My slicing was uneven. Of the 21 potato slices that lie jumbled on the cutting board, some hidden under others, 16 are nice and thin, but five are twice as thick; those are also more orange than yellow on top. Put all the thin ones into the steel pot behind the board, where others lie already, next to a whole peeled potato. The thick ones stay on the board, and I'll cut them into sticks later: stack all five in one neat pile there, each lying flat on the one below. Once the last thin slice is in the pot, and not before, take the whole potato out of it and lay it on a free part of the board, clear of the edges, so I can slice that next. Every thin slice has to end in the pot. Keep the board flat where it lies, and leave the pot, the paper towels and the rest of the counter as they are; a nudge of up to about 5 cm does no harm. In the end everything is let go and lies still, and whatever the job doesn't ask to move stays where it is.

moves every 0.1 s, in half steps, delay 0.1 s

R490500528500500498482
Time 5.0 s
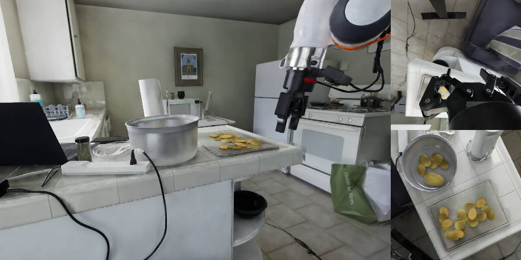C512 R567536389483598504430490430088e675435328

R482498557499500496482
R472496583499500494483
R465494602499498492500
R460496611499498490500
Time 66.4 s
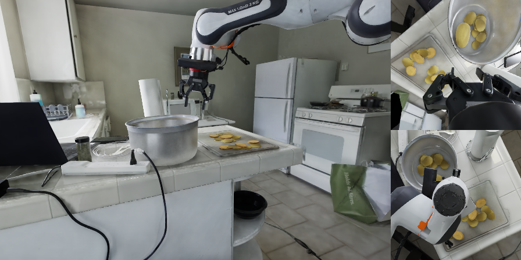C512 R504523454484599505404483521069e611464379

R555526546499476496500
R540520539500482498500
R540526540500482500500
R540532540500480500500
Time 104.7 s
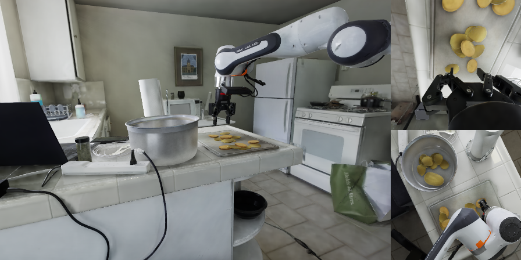C512 R534548489494600501413495450073e616477396

R529518530505488491500
R524514527505492493500
R522512525505494493500
R519510521505496493500
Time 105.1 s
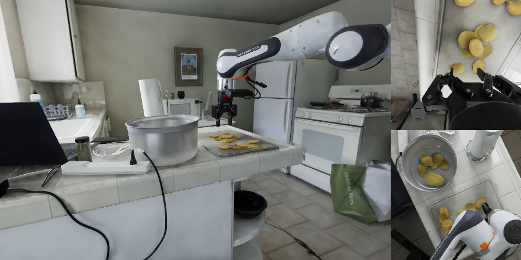C512 R537550493495600501416496445073e616479398

R519510519505496493500
R516508516505498493500
R516508516505498493500
R516508516505500493500
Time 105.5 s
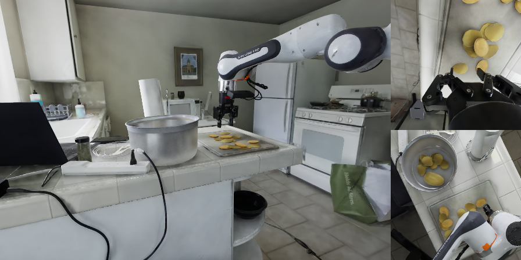C512 R539552494495600501417497444073e617480399

R514506514505500493500
R512504512505500493500
R510502511505500493500
R507500509505500493500
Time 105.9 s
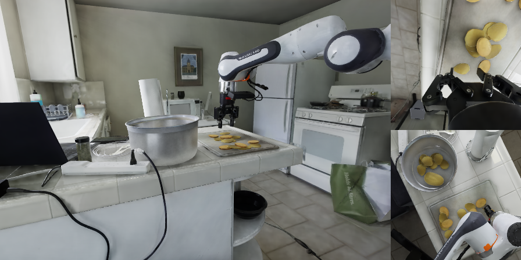C512 R540553495495600501417497444073e617481400

R507500507505500493500
R509500507505500493500
R507500503
R504500501
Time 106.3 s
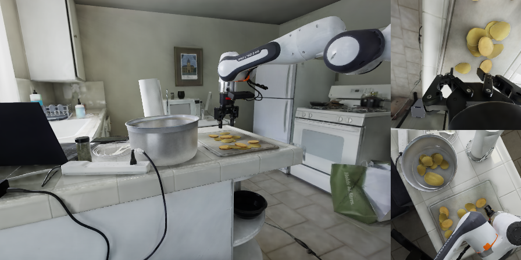C512 R540553496497600503418499443073e617481400

hold
hold
hold
hold
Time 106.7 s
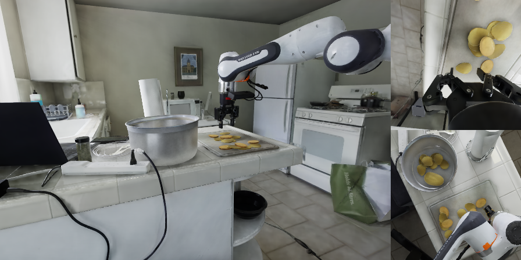C512 R541553497498600503418500443073e617481400

R493514505502504502500
R486528514505504503500
R486536516505504503500
R486540516505502503500
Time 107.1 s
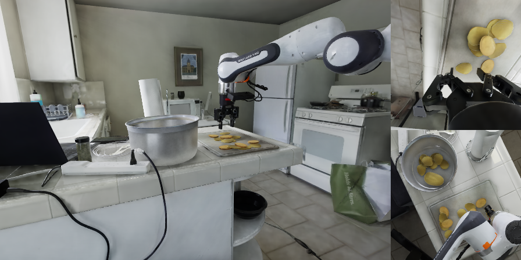C512 R540554497498600504417500445073e616482400

R490536514
R492528511
R491518509
R493514509
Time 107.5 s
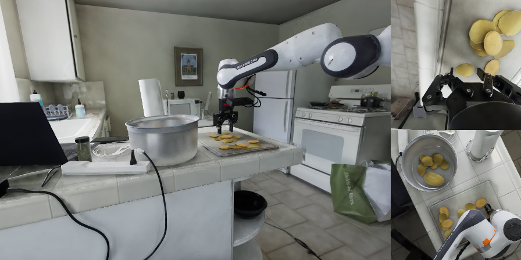C512 R539561498497600504416500445073e616485401

R493510509
R495510509
R495508507
R497510507
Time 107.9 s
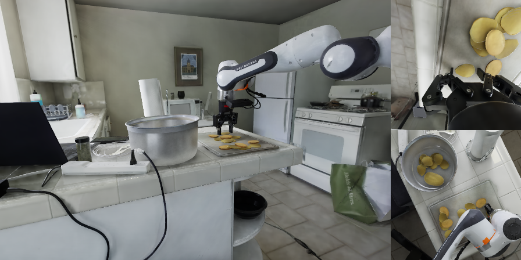C512 R539562498497600504416500445073e615486401

R497510505504500501494
R499510504502500502494
R500512502502500502489
R504514499502500500495
R506514499502500500489
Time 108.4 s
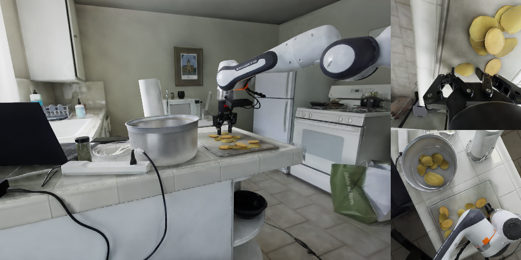C512 R538561499496600505417500445062e615486401

R510518499502500500494
R510518499502500500487
R512520496500500500490
R512520496500500498490
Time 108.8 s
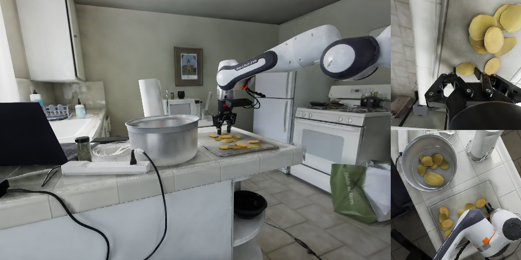C512 R538561499496600506417500445058e615486401

R512520496500500498490
R512520496
R512520496
R512520496
R512520496
R512520496
R510510497
R510502499
R508484499
R508466499
R510458499
R509452495
R511460492
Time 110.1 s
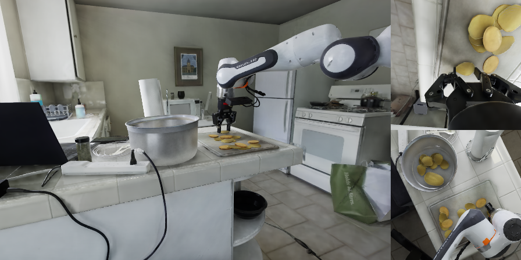C512 R538558500495600506417500445058e615485401

R513468492
R511480492
R511488492
R511492492
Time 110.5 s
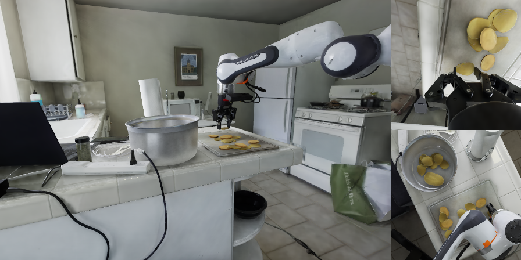C512 R538554500495600507417500445058e616484401

R511492492
R511492492
R511492492
R509492495
R505494495
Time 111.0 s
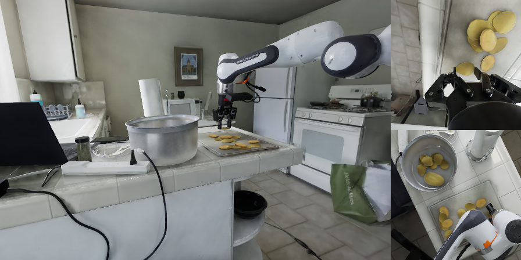C512 R538554499496600506416500445058e616484401

R503496495
hold
hold
R499504496
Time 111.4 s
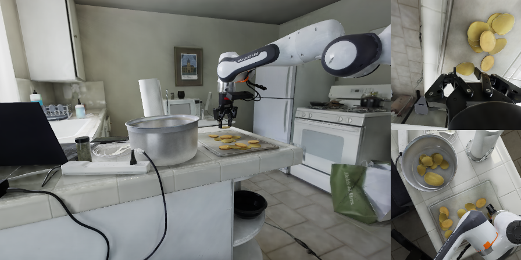C512 R539553499497600506416500445058e616484401

R499504496
R500504498
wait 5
R472476472501514506490
R447452441499528508490
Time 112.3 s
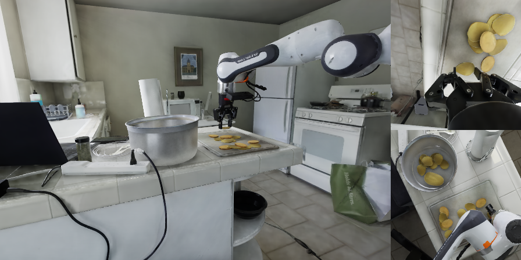C512 R539553499497600506416501445058e616483400

R423430416500540512490
R410418400500544512490
R412416398498546514490
R417420401498546514490
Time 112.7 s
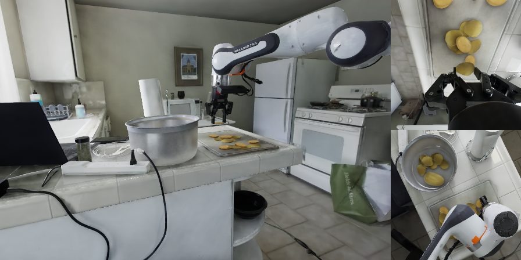C512 R528543487494600507408497461058e614477394

R419426407496548515490
R420428411496548515490
R427440420496544513490
R435452429494538511490
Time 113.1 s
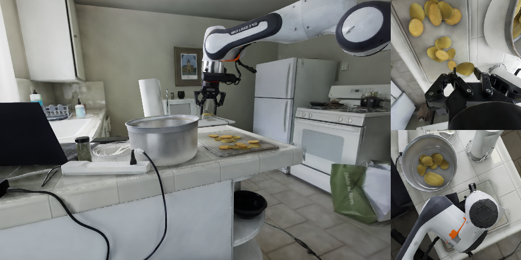C512 R513529471489599509402490485058e611469386

R440460434494536511490
R459476458495526507490
R457478458495524507490
R450478451493526509490
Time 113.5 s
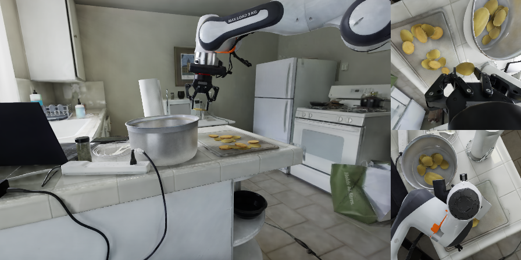C512 R506524462486599509401486499058e609467381

R439474440494530511490
R449478455495524509490
R444480452495524509490
R440484450495526509490
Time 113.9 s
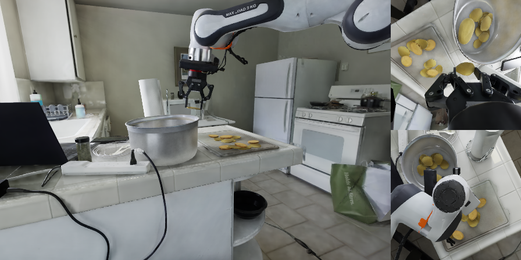C512 R499522453484598509402483511058e608467378

R431486442494530511490
R443490456495522509490
R439494455495522509490
R432498453496526511490
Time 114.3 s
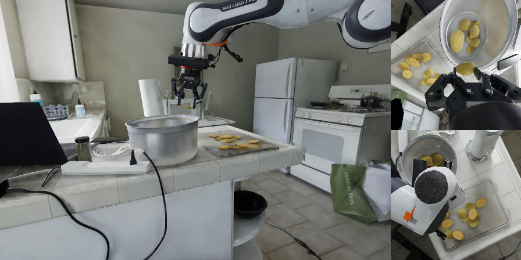C512 R493520444483598509404481522058e605467375

R423500447496530511490
R434502461498522510490
R429508460496522511490
R425514459496526513490
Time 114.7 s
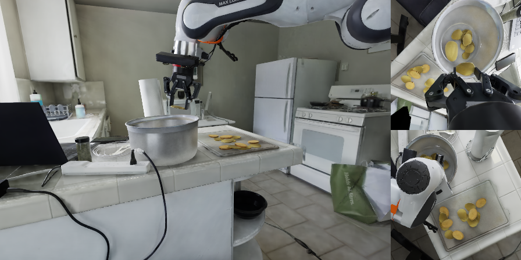C512 R487520437482598509408480533058e603468372

R416518452496530515490
R430516464498522512490
R432532466496524513490
R434546467496526513490
